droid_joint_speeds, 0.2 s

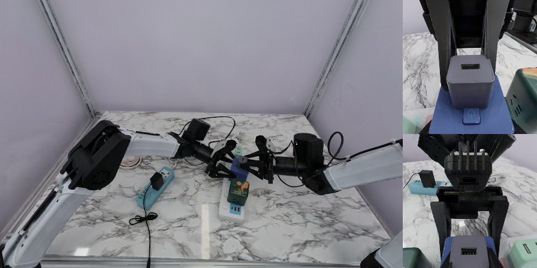R joints 21 97 32 43 -49 -16, 314 -149 110, 31 92 -25, 95 -32 0, 28. L joints -44 146 108 0 61 33, 324 -120 67, -33 -90 -30, -94 34 0, 59. Camera -90 1 575, 76 -1 -65, 0 -100 2

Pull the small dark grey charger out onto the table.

[-0.01, -0.17, 0.08, 0.04, -0.07, -0.02, 1.00, 0.00, 0.02, -0.02, -0.01, -0.02, 0.00, 0.79]
